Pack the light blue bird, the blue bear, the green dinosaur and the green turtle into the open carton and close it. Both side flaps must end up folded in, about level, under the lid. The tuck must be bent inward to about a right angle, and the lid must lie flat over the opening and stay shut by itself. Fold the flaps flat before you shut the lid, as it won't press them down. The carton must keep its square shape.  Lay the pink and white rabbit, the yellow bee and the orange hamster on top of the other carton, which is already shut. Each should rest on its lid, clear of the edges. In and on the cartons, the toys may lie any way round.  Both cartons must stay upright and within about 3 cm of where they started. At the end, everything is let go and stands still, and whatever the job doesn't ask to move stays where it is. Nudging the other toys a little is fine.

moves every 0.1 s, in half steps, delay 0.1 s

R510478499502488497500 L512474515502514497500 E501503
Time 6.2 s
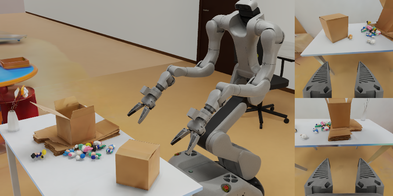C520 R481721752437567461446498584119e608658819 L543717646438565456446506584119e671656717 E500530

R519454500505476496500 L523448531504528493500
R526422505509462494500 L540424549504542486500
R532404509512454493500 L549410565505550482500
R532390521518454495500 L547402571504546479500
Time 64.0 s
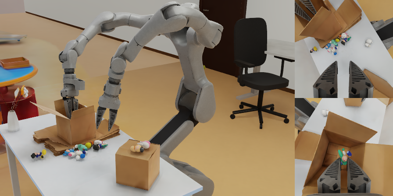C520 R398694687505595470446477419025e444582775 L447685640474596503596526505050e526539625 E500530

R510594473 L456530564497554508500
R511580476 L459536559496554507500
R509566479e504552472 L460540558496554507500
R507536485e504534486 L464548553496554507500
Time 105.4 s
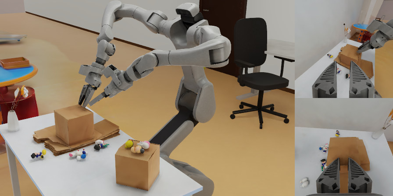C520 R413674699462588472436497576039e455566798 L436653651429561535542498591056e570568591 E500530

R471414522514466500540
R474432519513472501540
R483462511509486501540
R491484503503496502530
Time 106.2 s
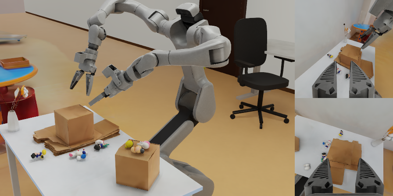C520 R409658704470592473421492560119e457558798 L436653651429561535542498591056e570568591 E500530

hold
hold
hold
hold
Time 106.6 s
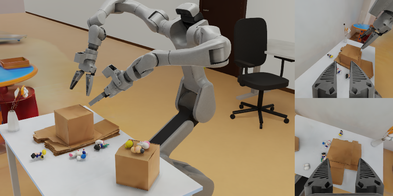C520 R409659704470592474421491560119e457558798 L436653651429561535542498591056e570568591 E500530

hold
hold
hold
hold
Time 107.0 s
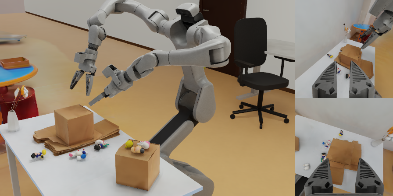C520 R409659704470592474421491560119e457558798 L436653651429561535542498591056e570568591 E500530

hold
hold
hold
hold
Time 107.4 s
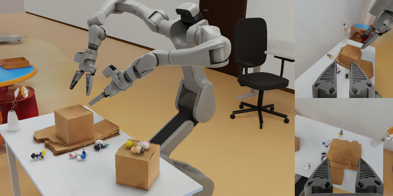C520 R409659704470592474421491560119e457558798 L436653651429561535542498591056e570568591 E500530

hold
hold
hold
hold
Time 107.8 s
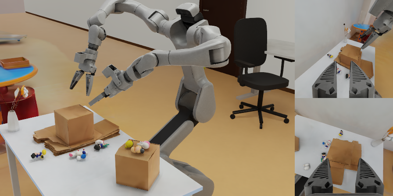C520 R409659704470592474421491560119e457558798 L436653651429561535542498591056e570568591 E500530

done
